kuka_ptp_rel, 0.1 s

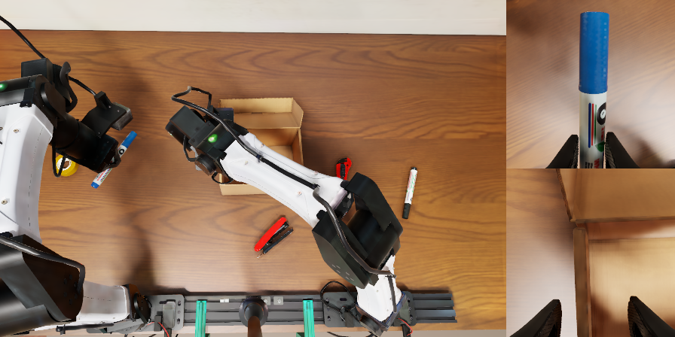R joints 49 122 96 -49 18 46, 346 70 83, 39 -1 -92, 3 -100 2, 39. L joints 12 96 82 -77 10 41, 300 292 160, 4 -16 -99, -48 -87 12, 15. Camera 64 27 788, 33 -4 -94, -2 -100 3

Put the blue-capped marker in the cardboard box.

R: PTP_REL {A1 -0.03, A2 -0.25, A3 1.92, A4 -2.11, A5 -0.01, A6 -0.01}
R: GRIP(39.8)
L: GRIP(0.0)
